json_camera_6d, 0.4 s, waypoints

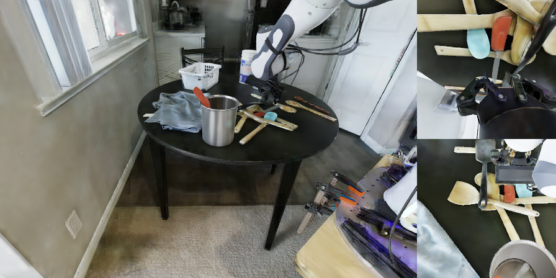R 311 -193 1003, 27 64 72, -66 -42 62, 52. Camera 456, 2 -83 -55
{"arm": {"position": [0.311, -0.193, 1.003], "rotation": [-0.700, 0.642, -0.312, -0.662, -0.422, 0.619], "gripper": 0.052}}

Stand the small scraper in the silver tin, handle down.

{"arm": {"position": [0.313, -0.157, 1.036], "rotation": [-0.698, 0.642, -0.318, -0.666, -0.419, 0.617], "gripper": 0.052}}
